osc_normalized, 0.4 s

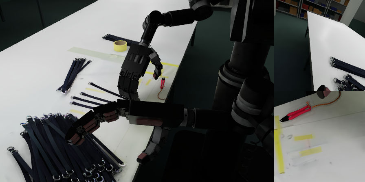R 394 -99 79, -69 33 -64, 71 14 -69, 104, tips -36 85 166, 35 195 214, 32 218 187, 29 241 160. L 282 479 209, 57 -2 -82, -53 -77 -35, 122, tips -34 -91 164, 69 -223 214, 66 -250 188, 62 -267 155. Camera 134 862 704, 26 -78 -57, -95 -32 0

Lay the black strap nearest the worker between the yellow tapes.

[0.117, 0.032, -0.003, -0.003, 0.001, 0.167, -0.78, 0.000, 0.000, 0.000, 0.000, 0.000, 0.000, 0.002, -0.006, -0.005, 0.000, 0.000, 0.000, 0.000, 0.000, 0.000, 0.000, 0.000, 0.000, -1.00, 0.000, 0.000, 0.000, 0.000, 0.000, 0.000, 0.000, 0.000, 0.000, 0.000, 0.000, 0.000]
